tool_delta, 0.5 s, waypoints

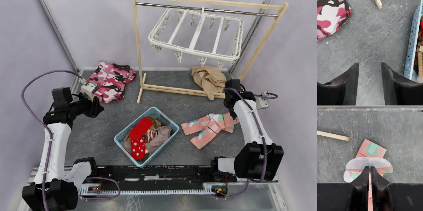R 417 704 446, 71 68 19, 10 17 -98, 3. L -269 666 457, 45 52 73, 85 -1 -53, 32. Camera 891, 2 82 57, 100 -2 0

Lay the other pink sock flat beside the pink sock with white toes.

R466584608467475524497 L465627549495443506499
